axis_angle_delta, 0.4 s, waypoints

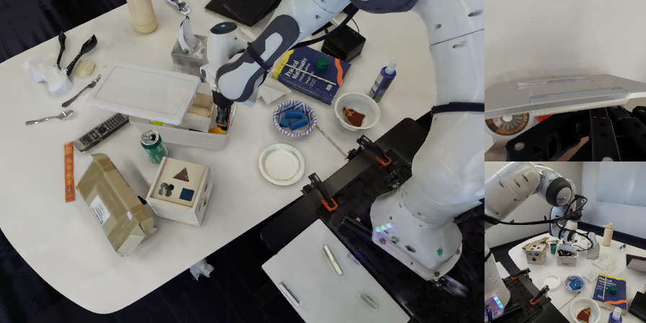R 552 130 66, -17 15 -97, -63 75 22, 0. Camera 60 470 978, 35 -30 -89, -63 -78 1

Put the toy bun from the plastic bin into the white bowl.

position: -1.2 2.5 -3.7; rotation: 0.48 0.88 0.00 11.3
